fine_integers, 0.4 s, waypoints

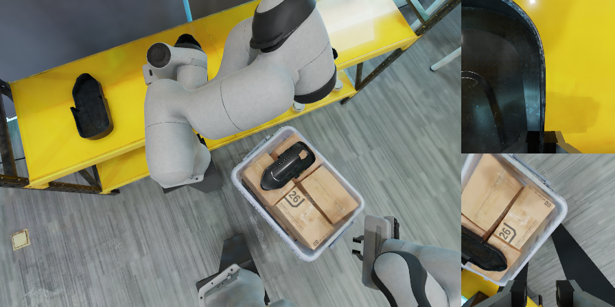R 391 -240 156, -30 17 -94, -56 -83 3, 23. L 47 579 97, 2 32 -95, -98 20 4, 2. Camera 70 33 906, 9 21 -97, 92 -38 0
39126,-23975,15557,-28859,8905,5240,2311,4677,57908,9660,-18283,22513,3434,209

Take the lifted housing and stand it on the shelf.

39212,-23882,15559,-28837,8935,5245,2594,-134,59359,6660,-20802,20587,3844,0
